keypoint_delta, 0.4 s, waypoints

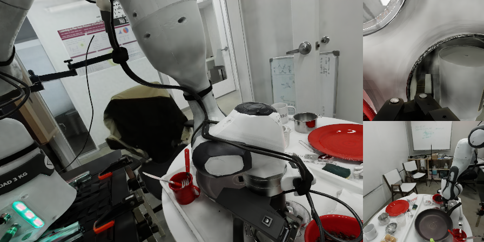R 100 469 315, 0 100 1, -62 -1 79, 54. Camera 498, -10 35 93, 96 28 0

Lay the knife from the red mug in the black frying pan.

R497424506499499492495500500
